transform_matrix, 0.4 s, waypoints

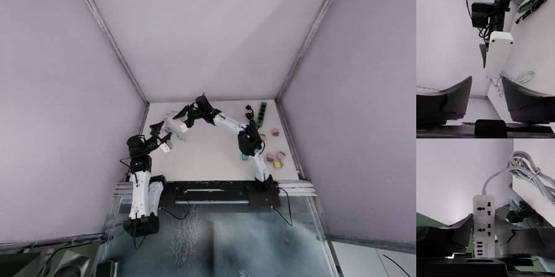R 331 194 274, -2 97 -25, -32 -24 -91, 49. L 253 237 316, 73 -69 -2, -33 -32 -89, 69. Camera -190 -9 958, 50 3 -86, 0 -100 -4
right matrix: 0.946 -0.325 -0.018 0.331 -0.065 -0.243 0.968 0.194 -0.319 -0.914 -0.250 0.274; gripper: 0.049
left matrix: -0.606 -0.328 0.725 0.253 -0.649 -0.324 -0.689 0.237 0.461 -0.887 -0.017 0.316; gripper: 0.069

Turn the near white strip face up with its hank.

right matrix: 0.966 -0.212 0.150 0.341 -0.219 -0.354 0.909 0.200 -0.140 -0.911 -0.388 0.254; gripper: 0.030
left matrix: -0.043 -0.553 0.832 0.279 -0.563 -0.675 -0.477 0.277 0.825 -0.489 -0.282 0.271; gripper: 0.070
